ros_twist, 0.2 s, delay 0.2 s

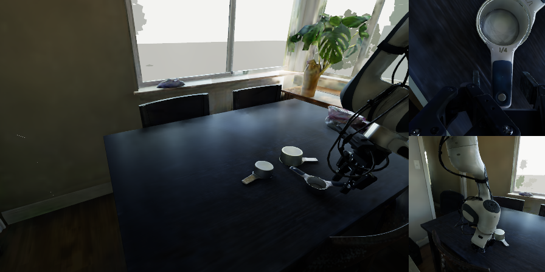R 444 -135 31, 20 29 -94, 81 -58 -1, 54. Camera 195 499 475, 79 -42 -46, -47 -88 0

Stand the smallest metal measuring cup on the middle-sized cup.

twist: {linear: {x: 0.000, y: 0.000, z: 0.000}, angular: {x: 0.00, y: 0.00, z: 0.00}}
gripper: {position: 0.000}
